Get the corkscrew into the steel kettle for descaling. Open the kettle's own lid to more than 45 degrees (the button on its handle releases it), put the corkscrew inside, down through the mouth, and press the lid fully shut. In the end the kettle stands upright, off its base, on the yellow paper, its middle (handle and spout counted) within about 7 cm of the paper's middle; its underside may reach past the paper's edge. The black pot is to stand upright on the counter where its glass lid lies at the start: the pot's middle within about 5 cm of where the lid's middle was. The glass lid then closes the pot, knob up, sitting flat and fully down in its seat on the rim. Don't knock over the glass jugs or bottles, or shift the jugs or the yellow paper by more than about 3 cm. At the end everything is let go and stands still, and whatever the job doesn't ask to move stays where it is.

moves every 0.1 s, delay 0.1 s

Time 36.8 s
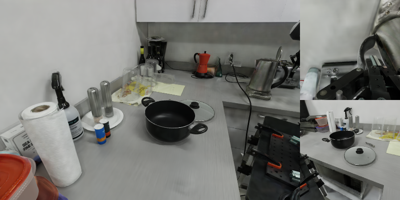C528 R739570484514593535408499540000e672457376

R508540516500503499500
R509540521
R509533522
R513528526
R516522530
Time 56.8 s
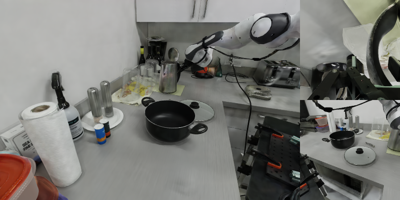C528 R560591543455573551422495438054e628509409

R523467456495502499500
R516479453490506500500
R511489449485511501500
R508494446480515502500
R508495445478517502500
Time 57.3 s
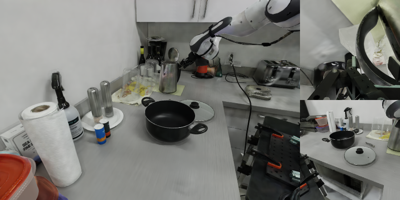C528 R564582534455575548420490440054e633492406

R509492446477518503500
R510490447477519503500
R511490448477519504500
R511490449477519504500
R510491450477519504500
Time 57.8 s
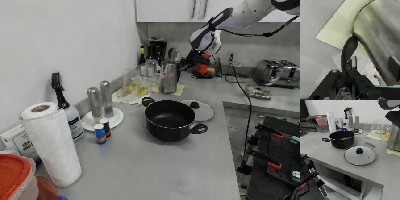C528 R562582516459585532411471464054e628480398

R507493451478520504500
R505494452478520504500
R502497454478520503500
R500499456478520502500
R497501459478520502500
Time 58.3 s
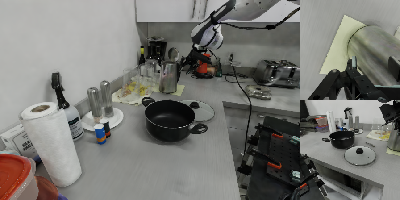C528 R561582502461591516408462493054e627474393

R495503461478521502500
R492505464479521501500
R491507466479521500500
R487509470479521499500
R484512473479521499500
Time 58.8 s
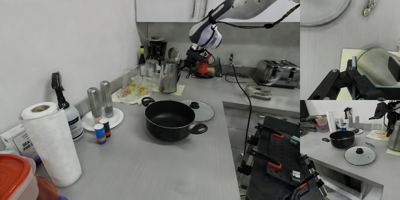C528 R557586489463593500410464524054e624473391

R481516478479521499495
R478520482479521498495
R476523485479521498495
R474523488480520497500
R479517494485515499500
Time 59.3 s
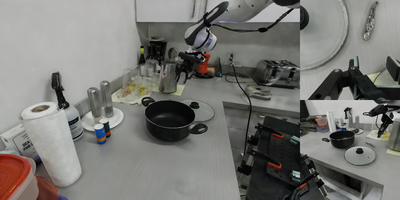C528 R551592478465592484418478552048e620477392

R481515496487514499500
R483512497488513499500
R484510496488512499500
R484508497490511500500
R485507498491510500500
